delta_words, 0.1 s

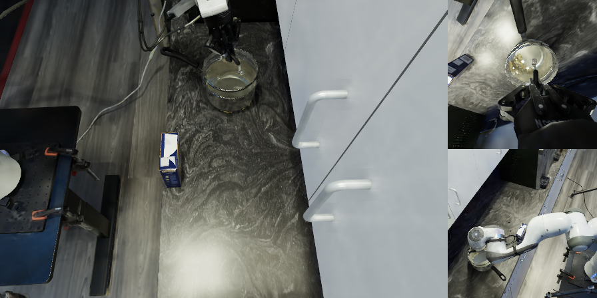R 14 699 656, 25 95 -19, 62 -1 78, 14. Camera 880, 0 89 46, 100 0 0

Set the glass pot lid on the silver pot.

R right 1 down 14 near 1 tipaway 0 close 14
